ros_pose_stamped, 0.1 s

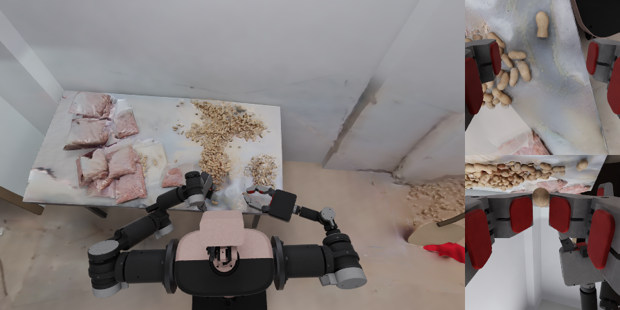R 389 -106 90, 41 90 -15, -91 42 4, 14. L 373 97 62, 14 -7 -99, -88 45 -15, 106. Camera -103 -20 1335, 51 -2 -86, -3 -100 0
right_pose: {position: {x: 0.3886, y: -0.1059, z: 0.0900}, orientation: {x: -0.397, y: 0.644, z: 0.367, w: 0.541}}
right_gripper: {position: 0.0136}
left_pose: {position: {x: 0.3730, y: 0.0973, z: 0.0623}, orientation: {x: -0.519, y: 0.851, z: -0.064, w: 0.043}}
left_gripper: {position: 0.1060}

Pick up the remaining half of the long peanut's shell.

right_pose: {position: {x: 0.3885, y: -0.1057, z: 0.0900}, orientation: {x: -0.397, y: 0.644, z: 0.367, w: 0.541}}
right_gripper: {position: 0.0131}
left_pose: {position: {x: 0.3718, y: 0.1042, z: 0.0658}, orientation: {x: -0.523, y: 0.849, z: -0.061, w: 0.045}}
left_gripper: {position: 0.1057}
